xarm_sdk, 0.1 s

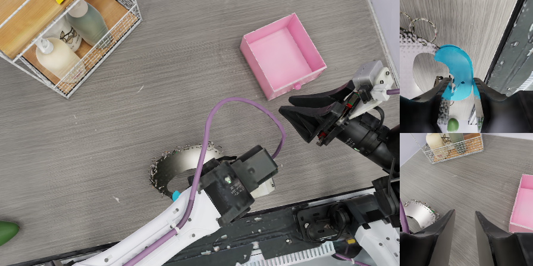R 252 -191 237, 77 62 -14, 57 -77 -28, 30. L 127 9 100, 0 0 -100, -99 -11 0, 28. Camera 141 5 764, 18 -4 -98, -22 -98 0
right.set_servo_cartesian([251.9, -190.8, 236.7, -117.2, -71.9, -24.9])
right.set_gripper_position(306)
left.set_servo_cartesian([127.0, 8.9, 100.5, 179.9, -0.2, -83.9])
left.set_gripper_position(280)

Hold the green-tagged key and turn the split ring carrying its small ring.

right.set_servo_cartesian([260.5, -160.6, 234.8, -111.0, -80.2, -16.3])
right.set_gripper_position(303)
left.set_servo_cartesian([142.1, 20.9, 112.8, 180.0, 0.3, -93.0])
left.set_gripper_position(0)
